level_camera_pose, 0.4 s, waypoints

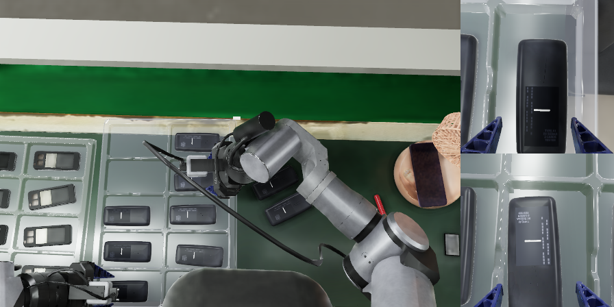R -52 1081 201, -53 85 -3, -7 0 100, 57. L -265 1083 -55, 54 84 1, 1 0 -100, 57. Camera 1125, 0 97 23, 100 0 0
R487770300447585497493500600057 L434771236554584501501500400057

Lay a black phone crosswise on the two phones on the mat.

R486776300447585496493500600057
